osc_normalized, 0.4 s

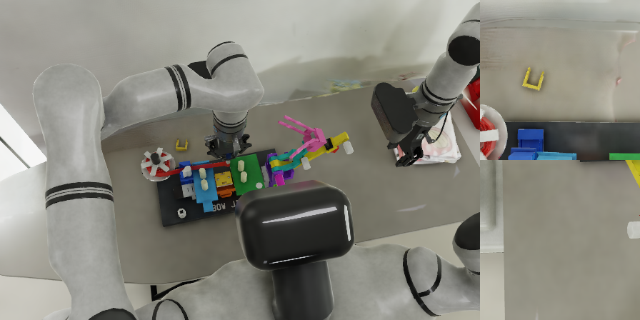R 281 -317 133, 0 -1 -100, 100 2 0, 37. L 358 26 115, 17 1 -98, 2 -100 0, 13. Camera -61 85 870, 47 -9 -88, -20 -98 0

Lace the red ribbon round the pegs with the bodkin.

[0.000, 0.000, 0.000, 0.000, 0.000, 0.000, -0.14, -0.002, -0.057, 0.000, 0.000, 0.000, 0.000, 1.00]
